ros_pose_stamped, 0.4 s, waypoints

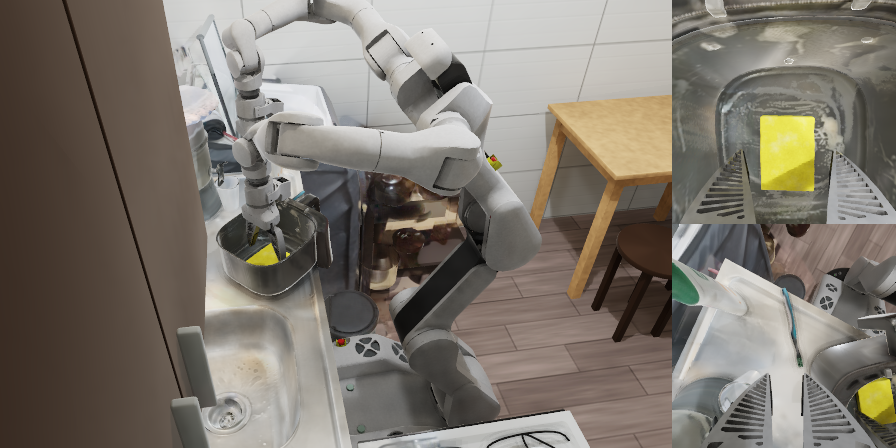R 382 -354 169, 0 0 -100, -42 91 0, 41. L 390 -110 56, -1 0 -100, -61 79 1, 110. Base. Head 0 41. Camera 440 1064 1102, -16 -76 -63, -98 20 0
right_pose: {position: {x: 0.3824, y: -0.3541, z: 0.1691}, orientation: {x: -0.213, y: 0.977, z: 0.002, w: 0.002}}
right_gripper: {position: 0.0405}
left_pose: {position: {x: 0.3904, y: -0.1100, z: 0.0563}, orientation: {x: 0.324, y: -0.946, z: -0.004, w: 0.004}}
left_gripper: {position: 0.1096}
base: {forward: 0.0000, left: 0.0000, turn_left: 0.000}
head: {pan: 0.000, tilt: 0.715}

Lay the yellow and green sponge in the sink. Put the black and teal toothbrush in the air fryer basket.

right_pose: {position: {x: 0.3825, y: -0.3541, z: 0.1693}, orientation: {x: -0.213, y: 0.977, z: 0.003, w: 0.002}}
right_gripper: {position: 0.0419}
left_pose: {position: {x: 0.3950, y: -0.1094, z: 0.0409}, orientation: {x: 0.325, y: -0.946, z: -0.003, w: -0.001}}
left_gripper: {position: 0.1102}
